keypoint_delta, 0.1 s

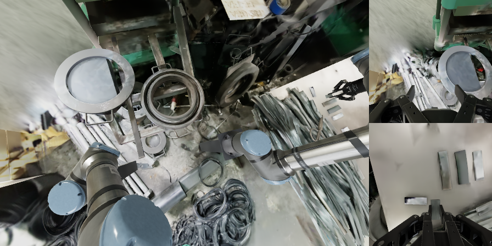R 1047 668 342, 5 100 2, 23 1 -97, 21. L -507 354 173, -10 90 43, 97 -1 26, 88. Camera 759, 12 97 20, 99 -12 0

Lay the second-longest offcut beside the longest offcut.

R519495488488501471485500513
